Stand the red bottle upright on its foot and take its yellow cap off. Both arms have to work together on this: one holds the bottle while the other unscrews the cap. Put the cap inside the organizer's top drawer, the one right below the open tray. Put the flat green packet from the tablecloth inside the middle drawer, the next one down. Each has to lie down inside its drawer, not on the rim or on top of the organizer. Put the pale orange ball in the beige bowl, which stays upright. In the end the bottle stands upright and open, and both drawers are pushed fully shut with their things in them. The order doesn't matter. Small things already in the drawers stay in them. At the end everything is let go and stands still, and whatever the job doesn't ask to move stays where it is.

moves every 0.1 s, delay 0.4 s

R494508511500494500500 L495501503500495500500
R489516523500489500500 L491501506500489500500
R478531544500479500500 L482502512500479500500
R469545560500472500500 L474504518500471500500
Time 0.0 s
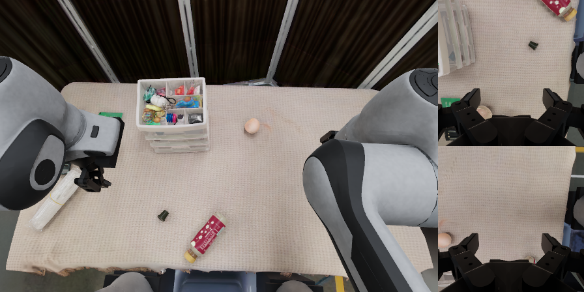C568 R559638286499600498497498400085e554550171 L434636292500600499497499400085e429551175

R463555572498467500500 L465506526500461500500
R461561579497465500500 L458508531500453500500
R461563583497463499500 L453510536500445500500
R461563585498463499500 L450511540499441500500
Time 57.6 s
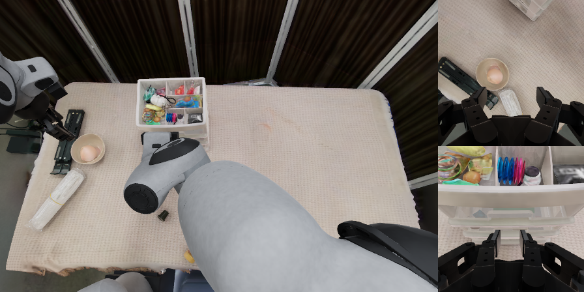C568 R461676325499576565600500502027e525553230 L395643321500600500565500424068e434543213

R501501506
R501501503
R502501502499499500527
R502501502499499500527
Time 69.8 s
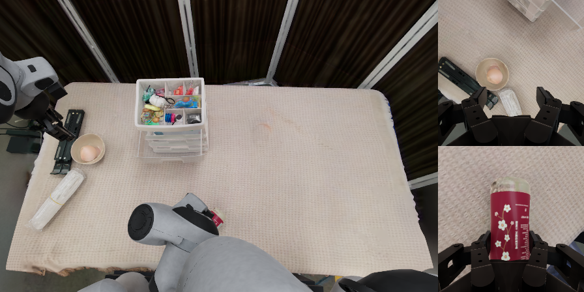C568 R486698261524597494573478435047e532548220 L395643321500600500565500424068e434543213

R496471527480513538490
R492477512480512538490 L511500496500506500500
R490484501480512537490 L523500492500511500500
R490492491480511536490 L545501484500522500500
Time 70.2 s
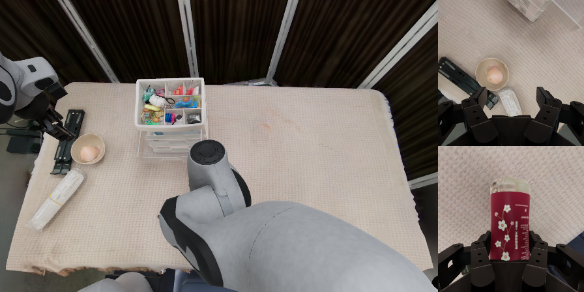C568 R489690276483595475566492425047e541546222 L395643321500600500565500424068e434543213

R491496486480511536490 L563500477501530500500
R491498486480511536490 L579500470501538501500
R492498488480512535490 L586499465501543501500
R493498491483510531490e483526549 L589499461501545501500
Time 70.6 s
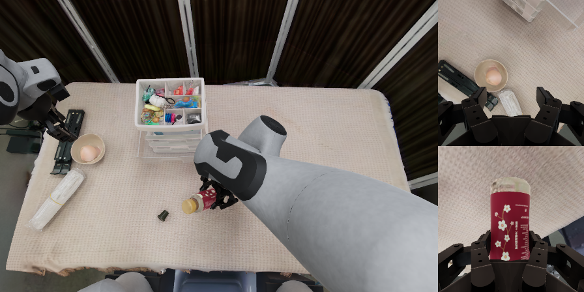C568 R489684280445575464554500416047e543547227 L399643320500600499558499419068e436543210

R493498493486509527490e486527547 L589500460502546501500
R492501495490505520490 L587501461502547500500
R490503496493503514490 L586502461502547500500
R488507497495500509490 L584507459502547500500
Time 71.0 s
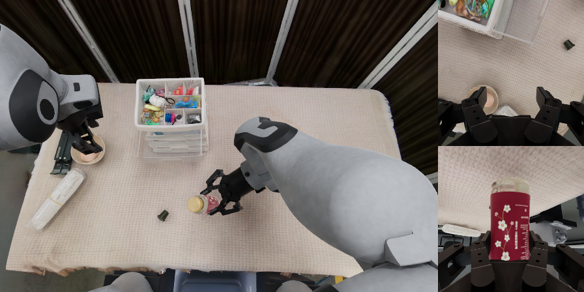C568 R488683276419545463542501409047e539552237 L424644312500600498522498402068e441544200

R487509497497499507490 L582511457502547500500
R488509497498498506490 L578519452501548500500
R489509497498498505490 L574526450501548500500
R491507497498499505490 L566529453502544499500
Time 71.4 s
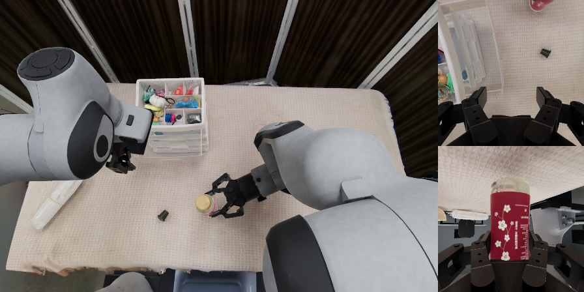C568 R489687275411530465536500407047e536558248 L454645298500600499470499405068e440547185

R491505497498499505490 L560529459503541499500
R491504497498499505490 L547524470503533498500
R492505497499499504490 L537519478503526498500
R491505497499499504490 L523512490503516498500
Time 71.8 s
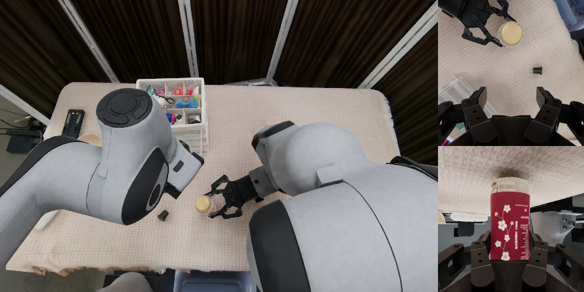C568 R488692275411530465537500407047e533562252 L476652282498600497431497428068e436549179

R491505497499499503490 L514507499503509498500
R491505497 L509504504502505498500
R491505497 L507503505502504498500
R491505497 L507503505502503498500
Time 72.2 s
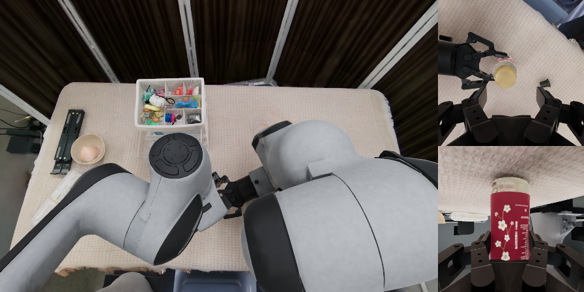C568 R488692275411528464537500407047e533563253 L485657274498600498416497446068e433549178

R491505497 L507503505502503498500
R491505497 L506503503
R491505497 L505502501
R491505497 L503501500
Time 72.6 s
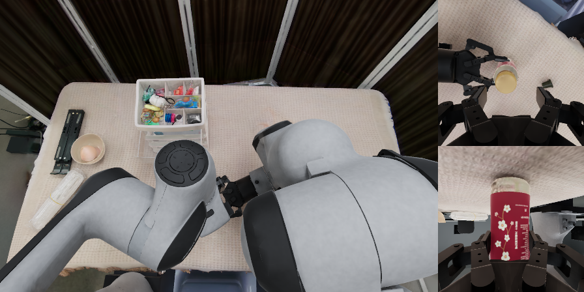C568 R488692275411527464537500407047e533564254 L486657274498600499414498448068e432549178

R491505497
R491505497
R491505497
R491505497
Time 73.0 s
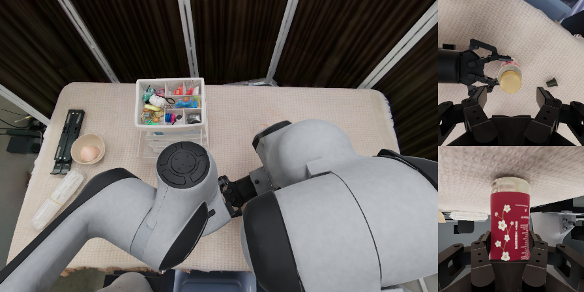C568 R488692275411527464537500407047e533564254 L488658275499600500413499450068e432549179

R491505497
R491505497
R491504497
R491504497
R491504497
R491504497
R493505497
R495504497
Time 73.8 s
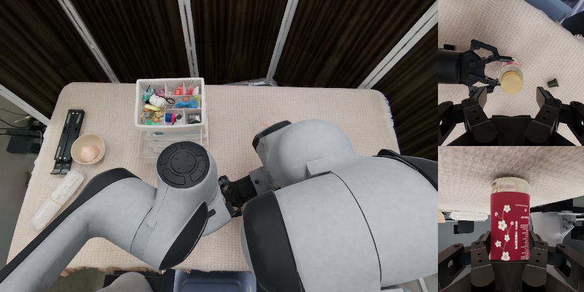C568 R488692275411527464537500407047e533564254 L488658275500600500413500450068e432549179

R498504497
R499504497
R500504497
R500504497
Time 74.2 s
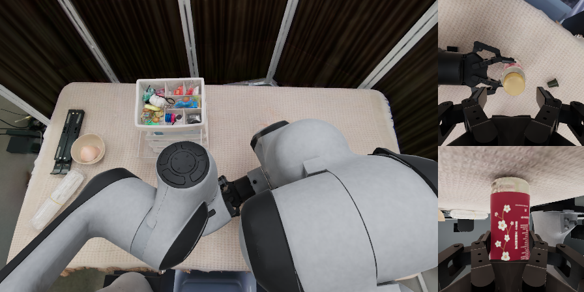C568 R486692275410525464537501407047e532564255 L488658275500600500413500450068e432549179

R499504498 L497511500
R499503500 L495522500
R499503500 L495530500
R499503500 L496534500
R500503500 L499533500
R500503500 L502530500
R500503500 L504521500
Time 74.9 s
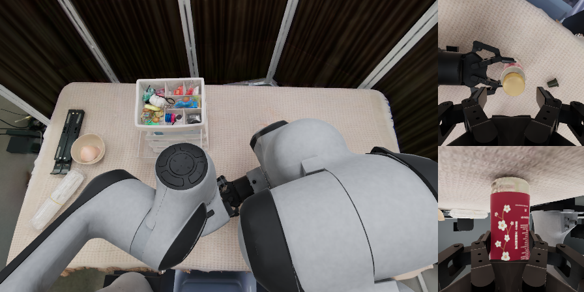C568 R486692275410525464538501407047e532565255 L486662275500600501414500450068e433548181

R500503500 L505514500
R500503500 L505508501499500500460
R500503500 L504505501500500500460
R500503500 L504504501500500500460
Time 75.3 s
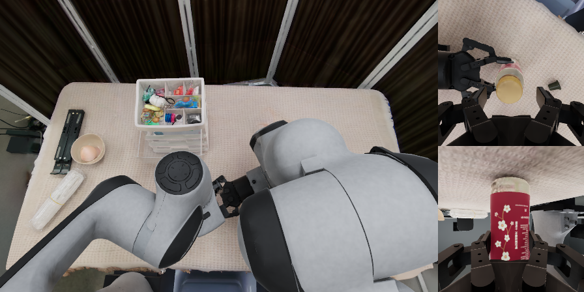C568 R486692275410525464538501407047e532565255 L485669275500600500414500450068e434547184

R500503500 L504504501500500500460
R500503500 L503504501500500500460
R501503500 L501505499499500500461
R500503500 L501504499499499500461
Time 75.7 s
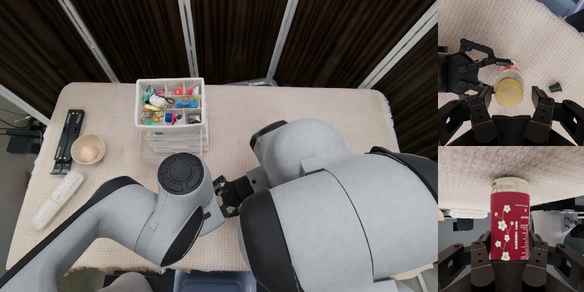C568 R486692275410525464538501407047e532565255 L485670275500600500414500450047e434546186

R500503500 L501504499499499500461
R500503500 L501504499
R500503500 L501504499
R500503500 L501504499
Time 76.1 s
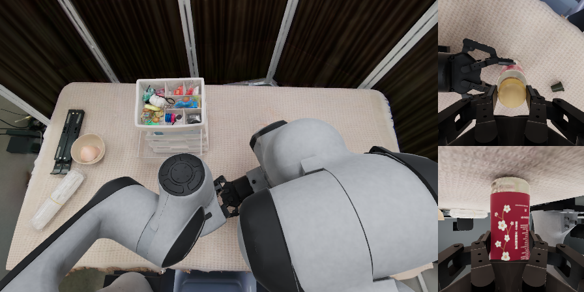C568 R486692275410525464538501407047e532565255 L486670275500600501413501450039e434546186

R500503500 L500504499
R500503500 L500504499
R500503500 L500504499
R500503500 L500504499
R500503500 L500504499
R500503500 L500504499499494500490
R500503500 L500504499499489500490
R500503500 L500504499499479500490
R500502500 L500504499499471500490
R500502500 L500503499499460500490
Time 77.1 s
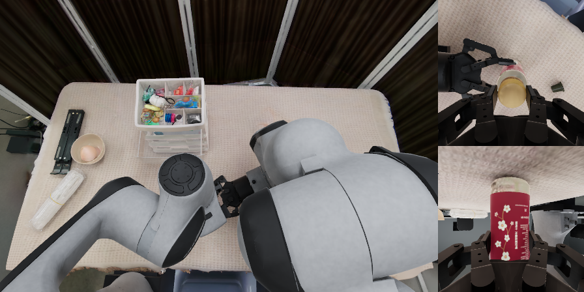C568 R486692275410525464538501407047e532565255 L486670275500600501414501449039e435547186

R500502500 L499503499499452500490
R500502500 L499503499498445500490
R500503500 L499503498498440500490
R500503500 L498503498498437500490
